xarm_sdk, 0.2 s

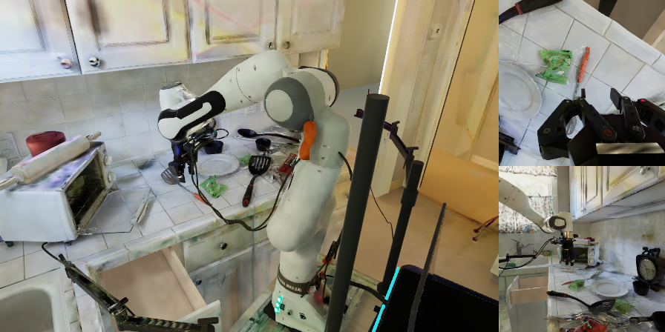R 496 -31 116, 2 -11 -99, -16 98 -11, 51. Camera -324 661 721, 54 -70 -47, -79 -61 0
arm.set_servo_cartesian([496.5, -30.7, 116.1, -173.8, 0.0, -170.8])
arm.set_gripper_position(496)

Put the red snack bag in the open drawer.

arm.set_servo_cartesian([507.8, -176.6, 117.9, -178.0, -1.9, -171.7])
arm.set_gripper_position(494)
